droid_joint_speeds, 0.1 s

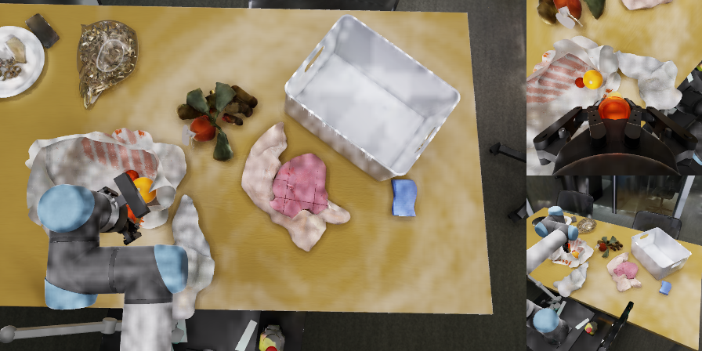R joints -169 -95 102 -97 -90 58, 418 214 186, 0 0 -100, -74 -67 0, 40. Camera 420 -98 1050, 17 2 -99, 16 -99 1

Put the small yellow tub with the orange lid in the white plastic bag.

[0.33, 0.31, -0.29, -0.02, 0.00, 0.36, 1.00]
